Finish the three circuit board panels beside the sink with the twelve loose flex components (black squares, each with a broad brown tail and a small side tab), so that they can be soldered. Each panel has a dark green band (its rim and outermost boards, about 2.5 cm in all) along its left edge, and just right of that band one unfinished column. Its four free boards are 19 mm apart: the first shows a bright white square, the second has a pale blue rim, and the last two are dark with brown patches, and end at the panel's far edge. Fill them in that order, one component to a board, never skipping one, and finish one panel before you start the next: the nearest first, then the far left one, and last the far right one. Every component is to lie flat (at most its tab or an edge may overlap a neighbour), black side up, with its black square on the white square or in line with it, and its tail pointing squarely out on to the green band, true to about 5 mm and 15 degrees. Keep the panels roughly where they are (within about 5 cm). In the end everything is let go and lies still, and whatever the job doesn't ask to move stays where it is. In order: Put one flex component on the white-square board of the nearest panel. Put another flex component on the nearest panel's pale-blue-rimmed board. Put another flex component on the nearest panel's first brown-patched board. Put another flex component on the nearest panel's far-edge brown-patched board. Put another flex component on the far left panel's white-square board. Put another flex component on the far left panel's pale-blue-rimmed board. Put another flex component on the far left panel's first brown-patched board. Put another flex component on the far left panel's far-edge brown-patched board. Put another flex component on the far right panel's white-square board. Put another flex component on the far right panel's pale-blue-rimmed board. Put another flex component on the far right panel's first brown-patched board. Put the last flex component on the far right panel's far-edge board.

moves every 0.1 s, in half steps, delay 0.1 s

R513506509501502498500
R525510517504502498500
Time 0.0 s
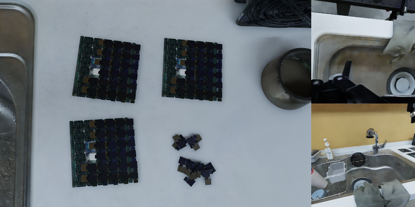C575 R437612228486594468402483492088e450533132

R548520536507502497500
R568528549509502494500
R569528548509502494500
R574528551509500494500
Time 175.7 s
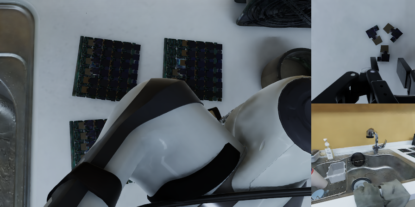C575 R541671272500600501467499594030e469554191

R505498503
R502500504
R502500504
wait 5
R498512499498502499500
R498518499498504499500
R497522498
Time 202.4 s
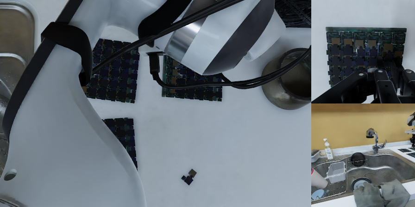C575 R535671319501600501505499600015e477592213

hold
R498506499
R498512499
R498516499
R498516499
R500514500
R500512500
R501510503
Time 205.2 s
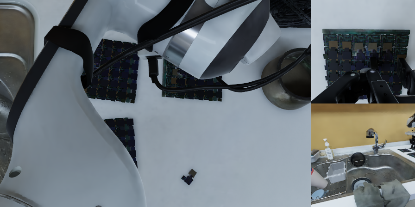C575 R535674319501600501505499600030e477593214

R499496497
R498496499
R498496499
R498498499
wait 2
R498492499
R498486499
R500478500
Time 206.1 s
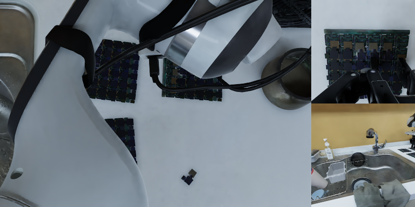C575 R535673319500600501505499600029e477593214

R501470498
R500470493498516499500
R502472487498534499500
R501482474498548499500
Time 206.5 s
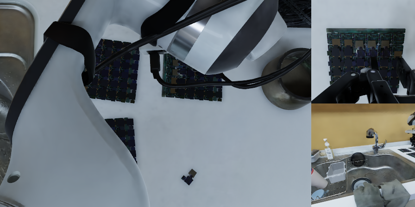C575 R535669319500600501510499599029e477591213

R498492460498556499500
R496500446498560499500
R494502442499562497500
R493502437501562496500
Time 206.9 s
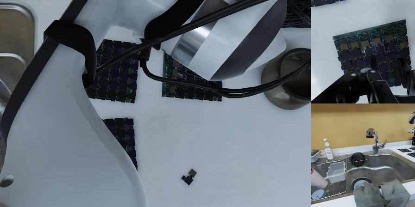C575 R536667314499600500536500593029e475585212

R492502434501562496500
R492500431501562496500
R492500431502562497500
R492500431502562497500
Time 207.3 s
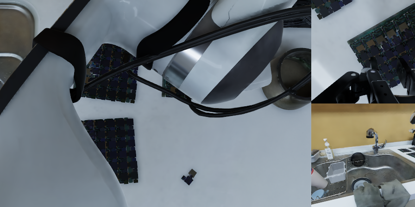C575 R535667306500600499562501579029e470576209

R493502429502564497500
R493502432502564497500
R493500432503562495500
R495500433505562496500
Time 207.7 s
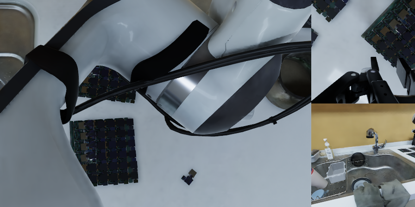C575 R535668297500600497582502557029e465569206

R494500435505562496500
R494498435505562496500
R494498435503562495500
R494498435503562495500
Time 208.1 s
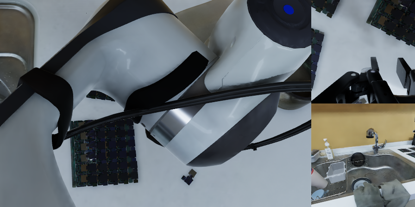C575 R534668288499600497595502531029e462563203

R495498436506562495500
R495498436506564495500
R495498436506564495500
R495496436505562496500
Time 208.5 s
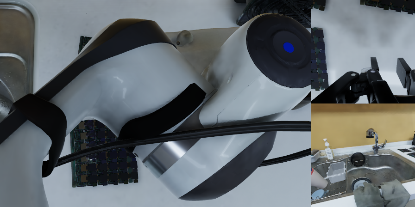C575 R534668280499600497600501501029e458559199

R494496438505562496500
R495496441506560495500
R496496446506556495500
R496496456506546495500
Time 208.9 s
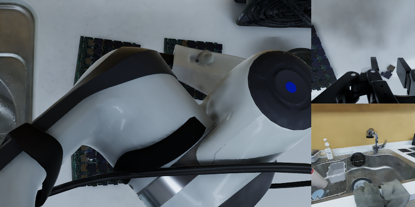C575 R533668271499600496596500473029e456555196

R496498463506542495500
R499500470506540495500e469488488
R499502473506538495500e465494495
R503502478506532495500
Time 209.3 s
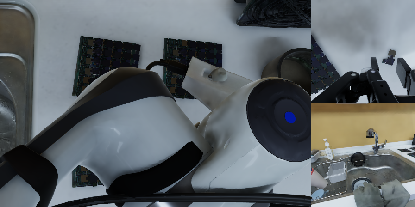C575 R532668266498600497590501456029e453553194

R507508483503534492500
R511514484503538492500
R515516486501540491500e457522524
R517514490501530491500e460522523
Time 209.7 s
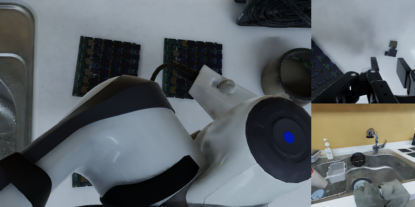C575 R530669264496600498582502442029e450553194

R517508493501520491500
R513506495500512490500
R513500495500508493500
R513496495502508494500
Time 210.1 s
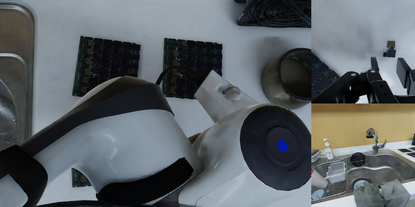C575 R531671264498600498578500438029e447555196

R515496496502508494500
R512496496502506494500
R507500500
R503502502
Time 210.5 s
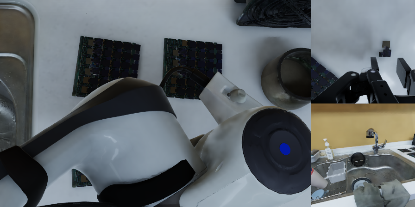C575 R532670263499600498576499435029e446555196

R502502501
hold
hold
hold
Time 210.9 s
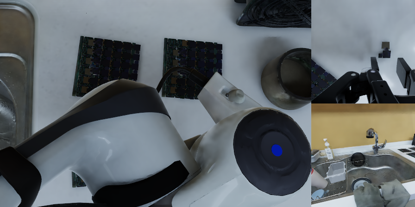C575 R532670263501600498576498435029e446555196

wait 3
R501508503
R502516504
R502520504500502500500e485526526
R502522504e478534531
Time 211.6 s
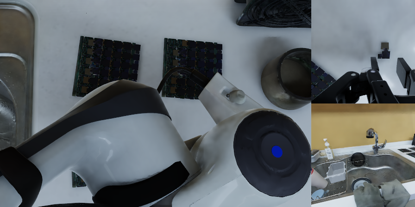C575 R532671263500600499575499434029e445556197

R504524501
R501520498
R499516497496496502500
R500510500498494503500e477532526
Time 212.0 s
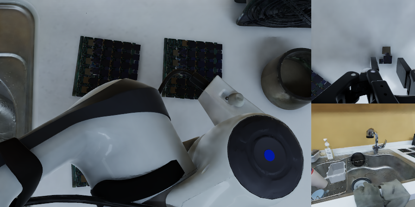C575 R533674263502600499574498433029e442560200

R500506500501494503500e475534526
R500504500498494503500
R496506499496494502500
R494506501495496504500
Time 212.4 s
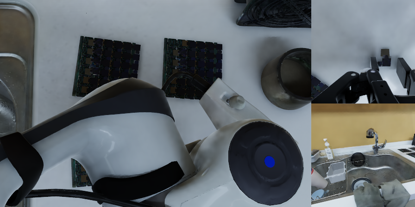C575 R534675263502600500574499433029e440562202

R494504501497496505500e484530520
R494500501497496505500e485526519
R496498502497494505500
R495500504495494504500
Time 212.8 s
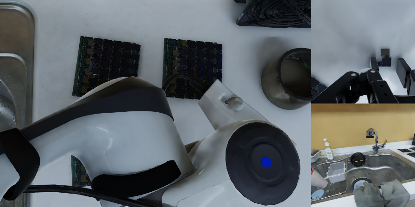C575 R533675263502600500574498433029e438565204

R495500504497494505500
R496500502
hold
hold
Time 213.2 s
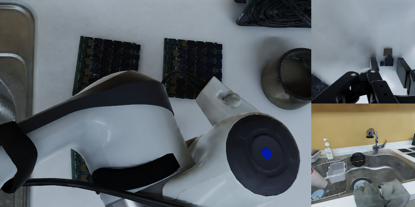C575 R533676263501600498576498435029e437566205

hold
hold
hold
R502500501500502500472
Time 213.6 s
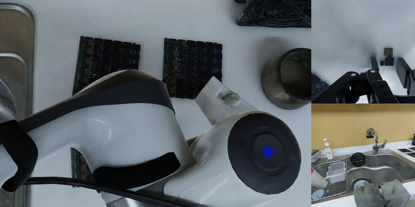C575 R533676263500600498576498435029e437566205

R502500501500502500472
R499500502500502500475
R499500502500500500485
R497502501500500500494
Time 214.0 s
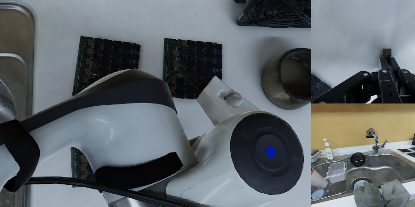C575 R533675263501600498576499435001e437566205

hold
hold
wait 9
R501494498500502500528
R501486498500502500528
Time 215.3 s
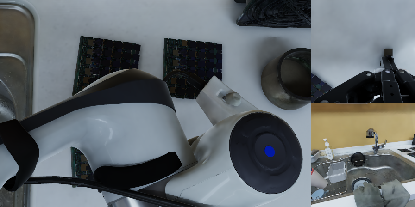C575 R533675264500600498576499435004e437566205

R501476498500502500525
R499466497500500500516e484502499
R499462497500500500507e480504498
R495464497
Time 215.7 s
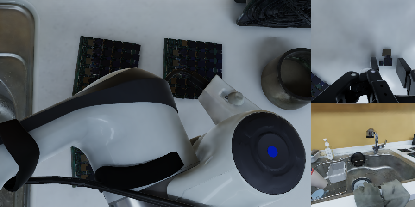C575 R533673263500600499575499434029e437566205

R496476499
R496488499
R497492498
R497494498
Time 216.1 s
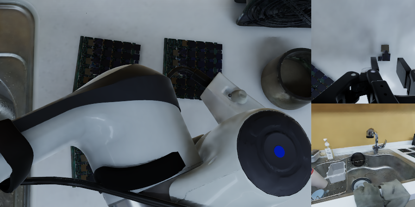C575 R533671264501600499575499434029e436566204

R497492498
R498494499
R500496500
hold
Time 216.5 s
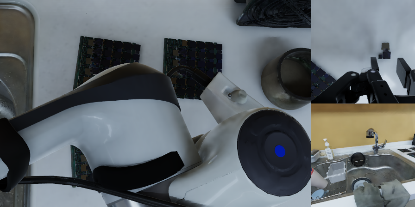C575 R532670263500600499575499434029e435566204

hold
hold
hold
hold
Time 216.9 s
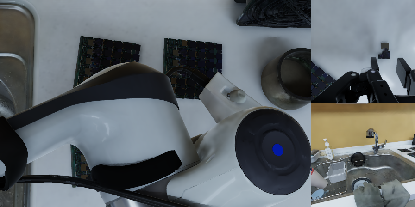C575 R533670263501600498576498435029e434567205

hold
R504506505
R507514507
R510518510
R509518508e504526519
R508520506e501528520
R507522505
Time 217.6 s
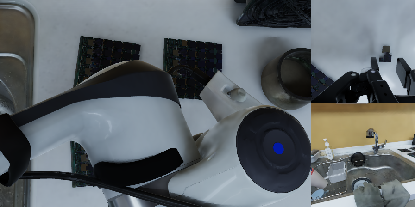C575 R533672264500600499576499435029e434569206

R509520501
R507516500
R507514500
R506512502e498522513
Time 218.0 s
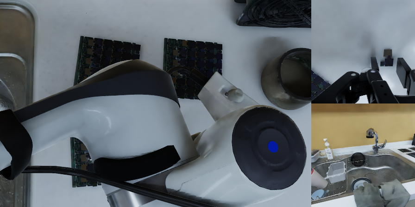C575 R533674264501600498576498435029e433572208

R506510502e496522512
R507508500
R508506498
R506506499
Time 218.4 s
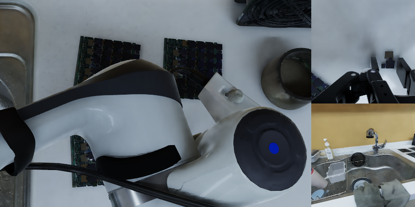C575 R533675265500600499576499435029e433574209

R506504499
R504502498e498510506
Re499510504
hold
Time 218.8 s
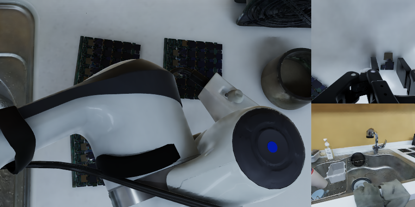C575 R534675265500600499576499435029e433575209

hold
hold
hold
hold
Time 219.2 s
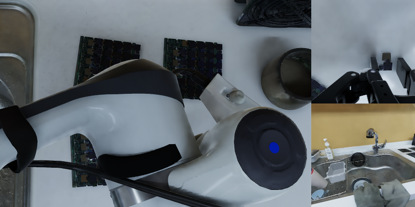C575 R534676264501600498576499435029e432576210

hold
R499500502500500500472
R499500502500500500472
R499500502500500500475
R500500500500500500485
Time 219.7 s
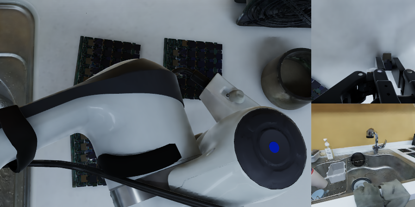C575 R534676265501600498576499435015e432576210

R500500500500500500487
R500500500500500500487
R500500500500500500487
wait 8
R500494500
R500488500
R498476499
R498466499
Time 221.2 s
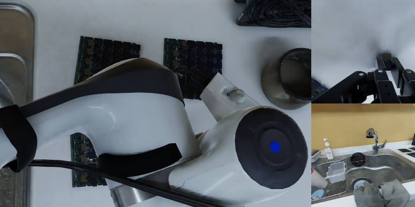C575 R534675265501600499576499435015e432575210

R497460505500484500490
R494456508500468500490e498484492
R492468519499456502490e506486492
R491478528497450501490
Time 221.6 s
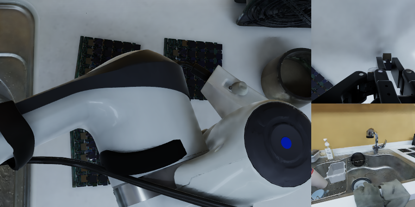C575 R535669267501600500583500444015e432575209

R492488536497446501490
R496494541496446499490
R498498545497446501490
R501498547497446501490
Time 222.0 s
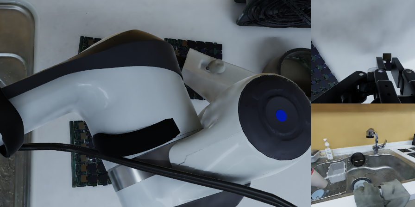C575 R533668274502600501595499468015e434575210

R503498548497444501490
R502496550497444501490
R501496552497446501490
R501496552498446499490
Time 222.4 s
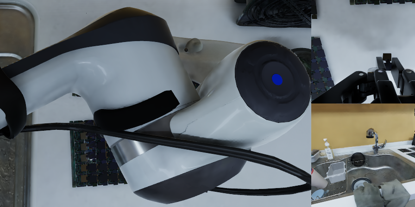C575 R533668282502600502600499495015e437576211

R501496552497446498490
R502496550497444498490
R504498551497444498490e545500505
R504500551497444498490e548502504
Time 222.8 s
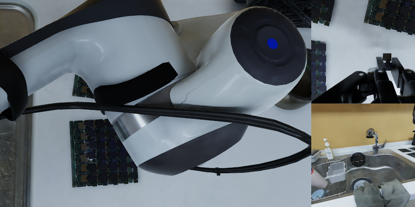C575 R533668290502600503597498523015e442577212

R505500552497446498490
R504496554498446499490
R504494554498446496490
R504496554498444496490
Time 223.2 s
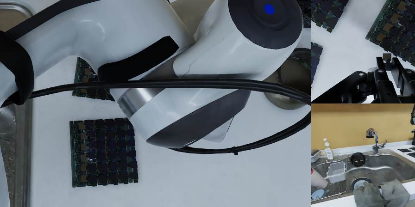C575 R533668298501600504587497549015e447579213

R502498553496444495490
R504502554495444497490
R505504552495444497490
R507506553495446494490
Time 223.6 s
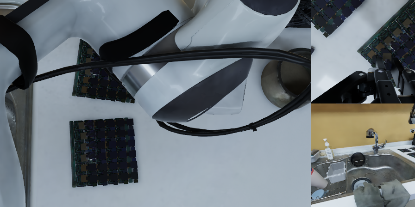C575 R532667306501600505570496571015e452582215

R508506552495446494490
R507506553495446494490
R507506553495444494490
R509506550495448494490
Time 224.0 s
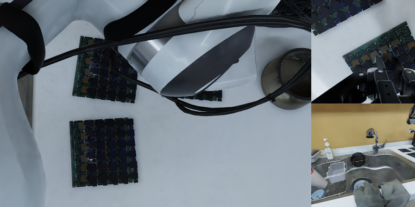C575 R531667314500600506548495587015e458586216

R510506538495460494490
R511506534495462494490
R510506528496464492490
R508506527496464492490
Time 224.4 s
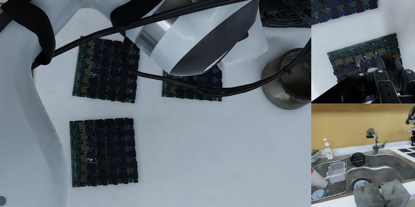C575 R532667320500600506530494595015e464591217

R506506519496476495490
R505510513496472495490
R506514512496468495490
R506516509496466492490
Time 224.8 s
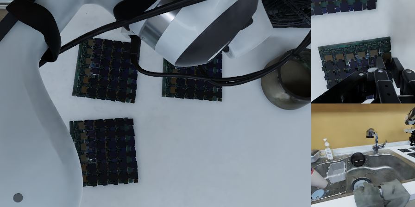C575 R532668323500600506516494599015e468595217

R505518506495476494490
R505518503496486495490
R506514502496494495490
R507510500496496495490
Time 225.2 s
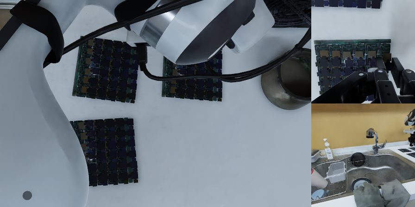C575 R532670323500600505507495600015e469597217

R506506502498498496490
R506504502
R504504501
R504504501
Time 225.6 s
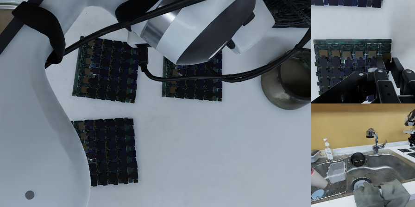C575 R532670323500600505506495600015e470597217

R504504501
R504504501
hold
hold
